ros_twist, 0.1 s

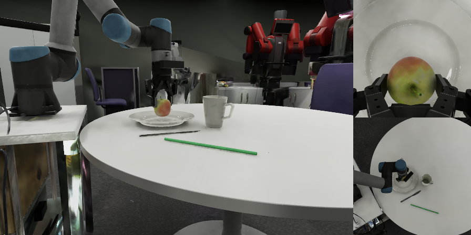R 446 -87 79, 0 0 -100, -94 -34 0, 62. Camera 237 -889 180, 31 93 -19, 95 -32 0

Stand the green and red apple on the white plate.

twist: {linear: {x: -0.003, y: 0.002, z: -0.048}, angular: {x: 0.00, y: 0.00, z: 0.00}}
gripper: {position: 0.022}
